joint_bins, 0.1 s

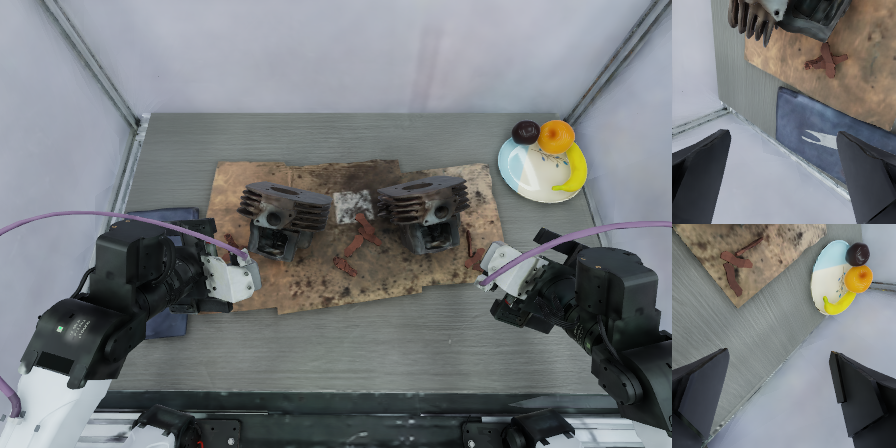R joints 13 50 63 -55 2 -58, 246 -287 254, 72 12 -68, 66 -39 64, 87. L joints -15 58 65 -52 5 71, 278 250 249, 65 -28 -70, -75 -13 -65, 87. Camera 38 21 842, 44 1 -90, 1 -100 -1

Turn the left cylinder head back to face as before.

128 128 128 128 128 128 255 128 124 128 127 125 124 254
